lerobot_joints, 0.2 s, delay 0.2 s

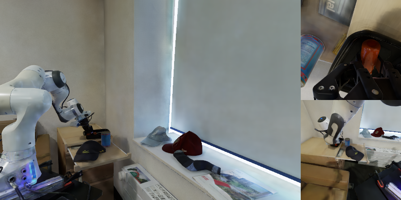R joints 42 64 -19 -75 -15 148 59, 718 312 30, 37 -24 -90, 28 95 -14, 29. Camera -405 -812 516, 89 44 -11, 45 -89 2
{"j1.pos": 41.9, "j2.pos": 64.0, "j3.pos": -18.7, "j4.pos": -75.0, "j5.pos": -14.5, "j6.pos": 147.7, "j7.pos": 59.5, "grip.pos": 34}

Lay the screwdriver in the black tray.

{"j1.pos": 41.0, "j2.pos": 66.6, "j3.pos": -18.2, "j4.pos": -72.4, "j5.pos": -13.6, "j6.pos": 149.0, "j7.pos": 60.2, "grip.pos": 0}
